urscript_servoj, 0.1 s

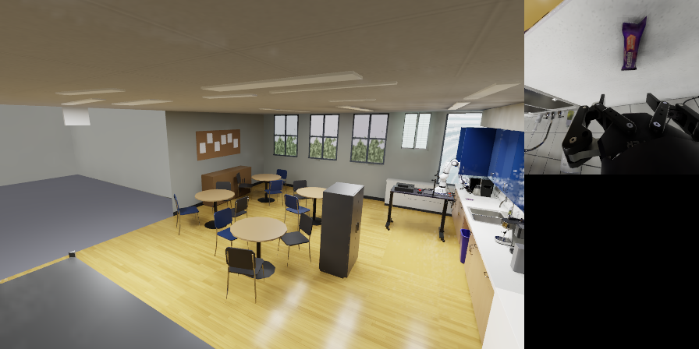R joints -20 9 15 -149 -138 158 150, 471 -40 134, 59 -27 -76, 39 92 -2, 87. Camera -350 -6208 1535, -54 82 -21, 83 55 0
servoj([-0.3406, 0.1640, 0.2632, -2.5958, -2.4003, 2.7523, 2.6172])
rq_move(0)

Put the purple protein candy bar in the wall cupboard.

servoj([-0.3364, 0.2047, 0.2961, -2.6004, -2.5046, 2.7326, 2.7038])
rq_move(1)
